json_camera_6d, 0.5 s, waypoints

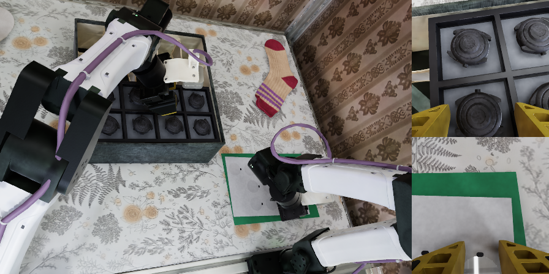R 231 174 873, 36 33 87, 16 90 -41, 26. L -78 -91 752, 31 39 87, 7 90 -43, 49. Camera 723, 38 -43 -82
{"right": {"position": [0.231, 0.174, 0.873], "rotation": [0.917, -0.291, -0.274, 0.163, 0.899, -0.407], "gripper": 0.026}, "left": {"position": [-0.078, -0.091, 0.752], "rotation": [0.948, -0.191, -0.256, 0.066, 0.901, -0.429], "gripper": 0.049}}

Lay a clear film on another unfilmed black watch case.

{"right": {"position": [0.231, 0.174, 0.873], "rotation": [0.917, -0.290, -0.274, 0.163, 0.899, -0.407], "gripper": 0.025}, "left": {"position": [-0.083, -0.088, 0.760], "rotation": [0.948, -0.212, -0.238, 0.094, 0.899, -0.427], "gripper": 0.048}}
